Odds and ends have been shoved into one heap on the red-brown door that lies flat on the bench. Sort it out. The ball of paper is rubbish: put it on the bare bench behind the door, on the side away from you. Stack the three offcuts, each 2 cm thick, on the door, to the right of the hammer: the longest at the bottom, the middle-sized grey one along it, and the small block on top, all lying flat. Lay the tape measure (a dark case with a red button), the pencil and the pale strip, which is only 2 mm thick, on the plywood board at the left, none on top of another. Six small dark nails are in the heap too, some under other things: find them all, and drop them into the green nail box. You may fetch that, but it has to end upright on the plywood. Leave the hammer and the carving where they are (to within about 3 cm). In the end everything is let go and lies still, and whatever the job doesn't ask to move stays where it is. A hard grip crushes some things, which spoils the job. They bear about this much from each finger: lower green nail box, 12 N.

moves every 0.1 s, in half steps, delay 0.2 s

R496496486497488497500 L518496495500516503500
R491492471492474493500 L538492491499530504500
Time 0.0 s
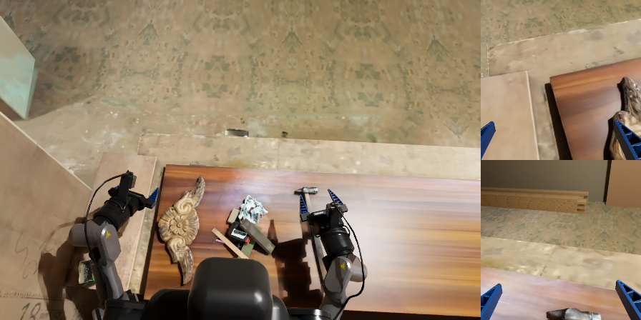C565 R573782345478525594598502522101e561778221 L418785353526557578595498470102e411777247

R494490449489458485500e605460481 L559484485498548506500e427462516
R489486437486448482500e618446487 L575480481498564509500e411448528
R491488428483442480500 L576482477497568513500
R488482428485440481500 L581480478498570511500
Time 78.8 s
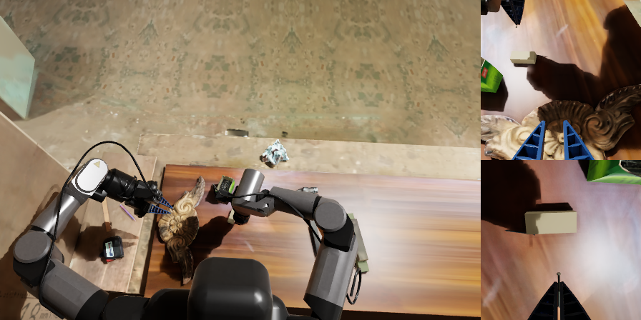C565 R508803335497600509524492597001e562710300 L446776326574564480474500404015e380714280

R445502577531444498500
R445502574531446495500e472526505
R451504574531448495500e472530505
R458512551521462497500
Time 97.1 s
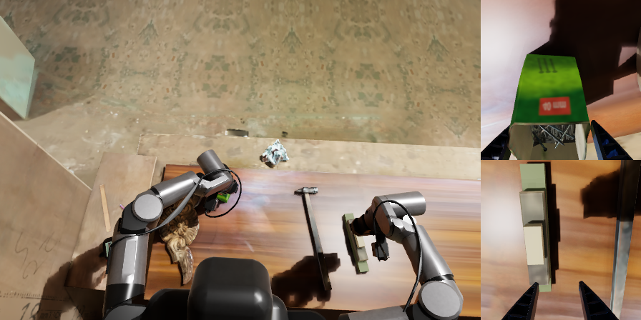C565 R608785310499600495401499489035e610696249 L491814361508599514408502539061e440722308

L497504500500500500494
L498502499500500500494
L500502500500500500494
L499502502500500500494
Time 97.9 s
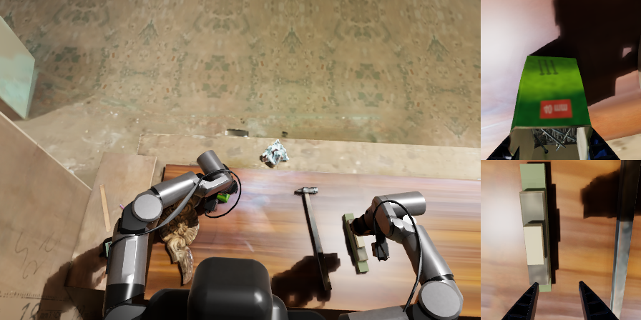C565 R608785310499600495401499489035e610696249 L491814361508599514408502540047e440722308

hold
L501480498
L501458498
L502438507
L502432510
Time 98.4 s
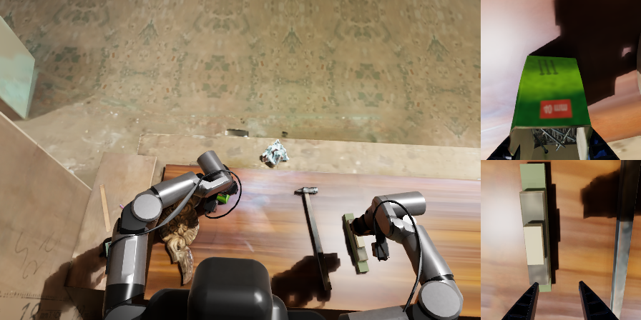C565 R608785310499600495401499489035e610696249 L491811359508599513408502540046e439721308

L502458507e490488502
L503482505e494502500
L502498501
L500496503
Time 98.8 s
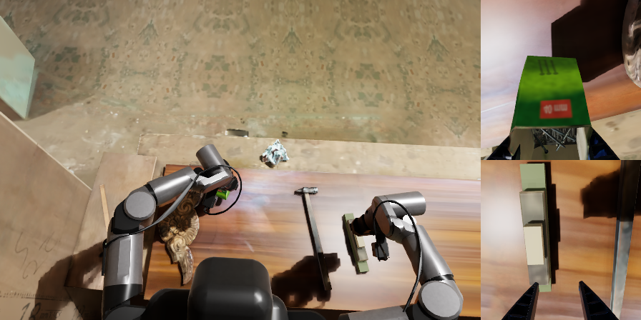C565 R608785310499600495401499489035e610696249 L491803360508599513408502540046e437717308

L500494506
L500496506
L499496504
L500496503
hold
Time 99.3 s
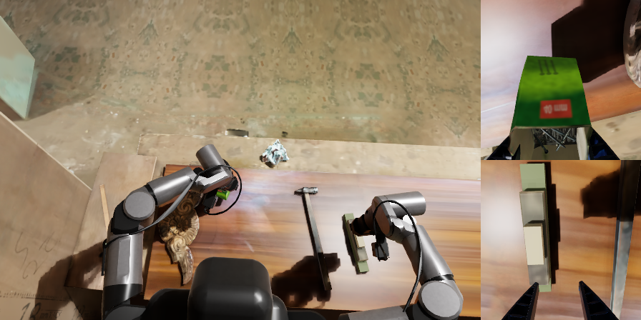C565 R608785310499600495401499489035e610696249 L491803360508599514408502540046e436716308

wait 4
L489474501
L479450500
L431450503501502498500
L389466498501504498500
L357488499502502501500
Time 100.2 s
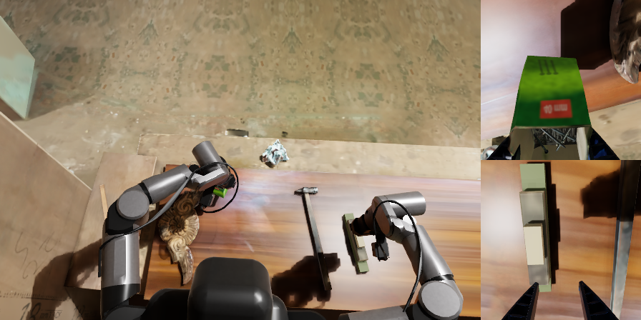C565 R608785310499600495401499489035e610696249 L486795361509599514409502542046e429713307

L361502495
L358506495500502500500
L358506495501502498500
L358504495e409510446
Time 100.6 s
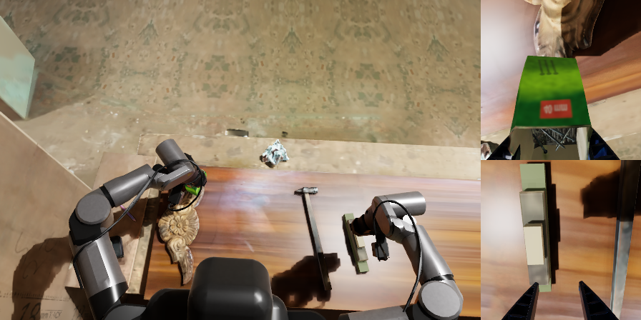C565 R608785310499600495401499489035e610696249 L456793361509598516410501544046e408709301

L359504493500500500500e420514446
L359506496501502498500
L359506496
L359512496500498500500
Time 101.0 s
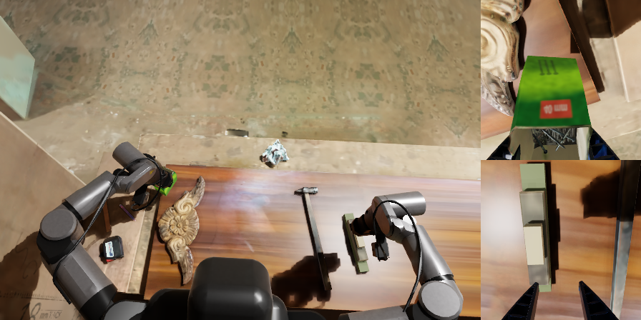C565 R608785310499600495401499489035e610696249 L428793361510598517412501547046e391710291

L365518496503500500500
L396550494
L425578495
L468598491e505562504
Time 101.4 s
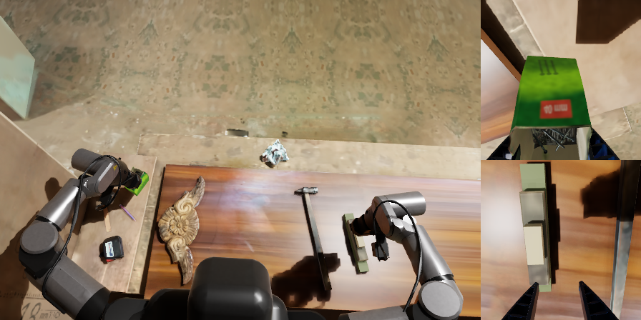C565 R608785310499600495401499489035e610696249 L402797361510598520412499548046e384712285

L491602492e512566508
L505578494
L502554494
L498528496
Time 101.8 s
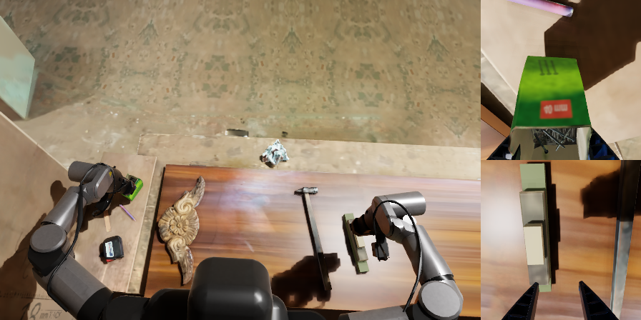C565 R608785310499600495401499489035e610696249 L398815361510598519412500548046e385721285

L501514493
L500504497500500500526
L500504497500500500526
L498504496497500500516
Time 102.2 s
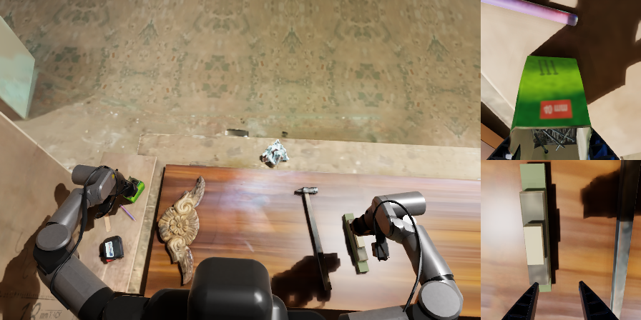C565 R608785310499600495401499489035e610696249 L398817361510598519412500548056e386723285

L500504494
L503502497
L504502498
hold
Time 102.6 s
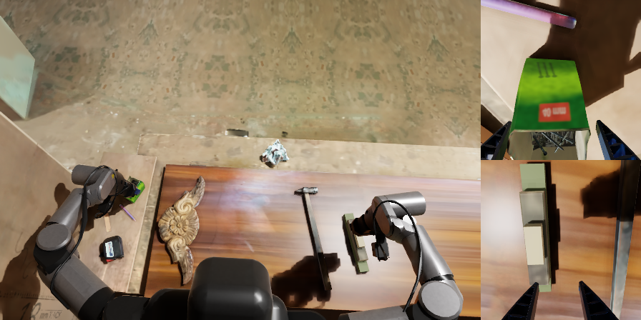C565 R608785310499600495401499489035e610696249 L398818360510598518412500548071e386723285

hold
L497480495
L495458490
L491428492
L492412491
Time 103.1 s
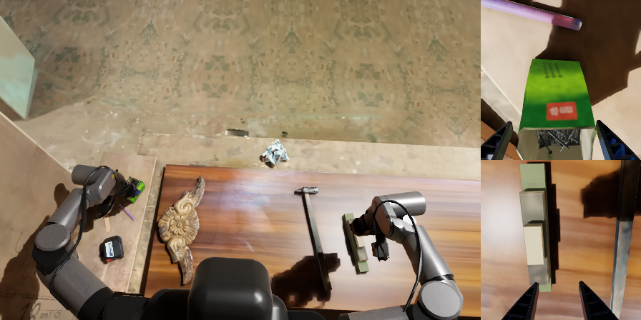C565 R608785310499600495401499489035e610696249 L397814359510598517412500548071e384721284

L492402493
L494400498
L497416503
L499436504
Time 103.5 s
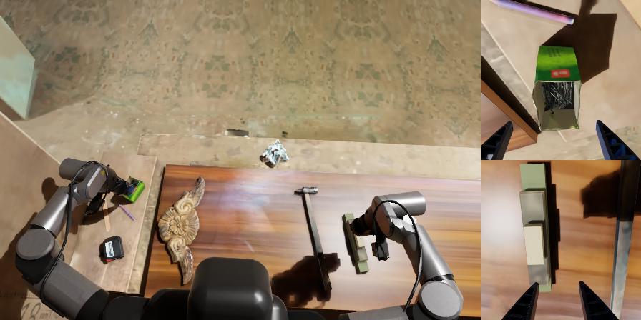C565 R608785310499600495401499489035e610696249 L396796357510598517412501548071e381712280

L499468502
L499486502
hold
hold
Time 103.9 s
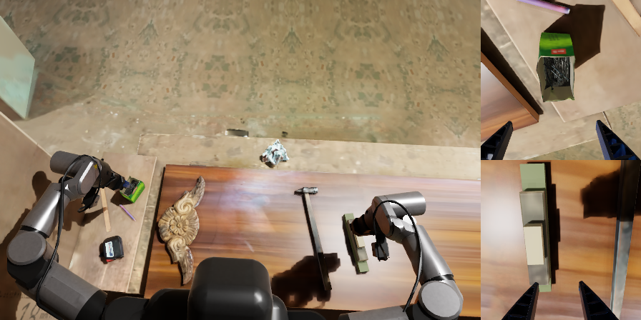C565 R608785310499600495401499489035e610696249 L396789357510598518412500548071e380708279

hold
hold
hold
hold
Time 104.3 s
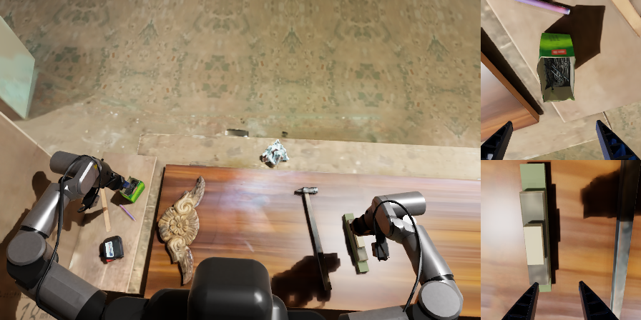C565 R608785310499600495401499489035e610696249 L396788357510598518412500548071e380708279

hold
hold
hold
hold
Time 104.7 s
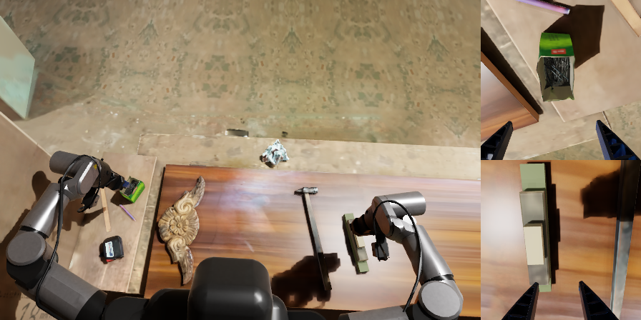C565 R608785310499600495401499489035e610696249 L396788357510598518412500548071e380708279

hold
hold
hold
hold
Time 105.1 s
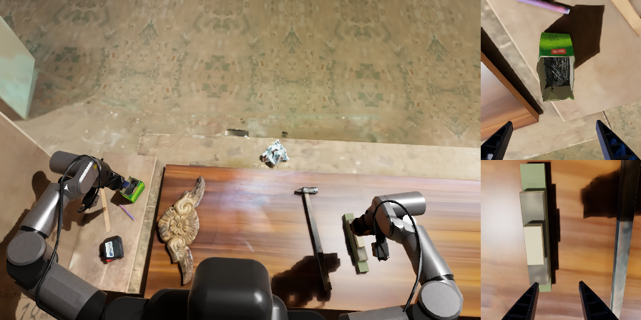C565 R608785310499600495401499489035e610696249 L396788357510598518412500548071e380708279

done
